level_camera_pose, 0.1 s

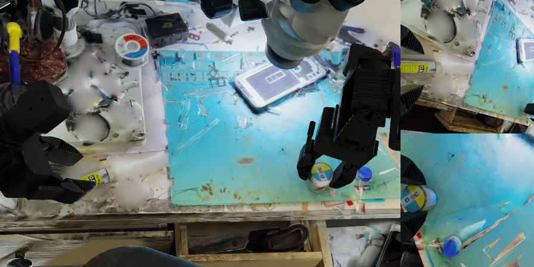R 310 840 467, 1 100 -1, 97 -1 -26, 36. L -66 815 430, 59 75 30, 45 0 -89, 43. Camera 872, 12 84 53, 99 -14 0
R578710367501600499597499474036 L483704358559575530545500411043

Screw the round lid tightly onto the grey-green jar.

R577709367500600499597500474000 L482705358558576530546500411043
